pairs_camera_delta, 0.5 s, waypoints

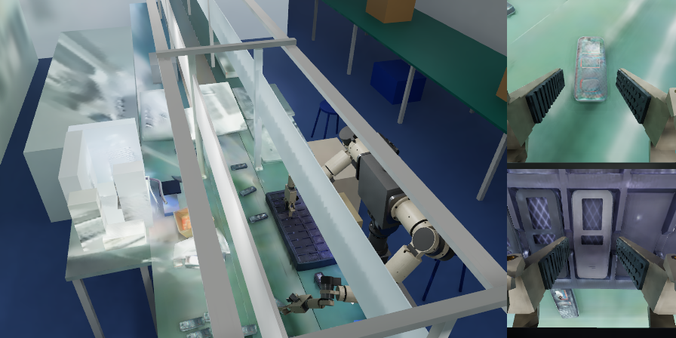R 209 256 2502, -3 81 58, 28 56 -78, 51. L 148 653 2019, -53 28 80, 66 -45 60, 56. Camera 1777, 0 -80 -60

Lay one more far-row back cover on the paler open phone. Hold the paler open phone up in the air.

R: position x=-3 y=+17 z=+12 rotation rx=-1.9 ry=-1.0 rz=+1.3 grip=+1 | L: position x=-3 y=+22 z=+20 rotation rx=-0.1 ry=-0.1 rz=-0.3 grip=+1
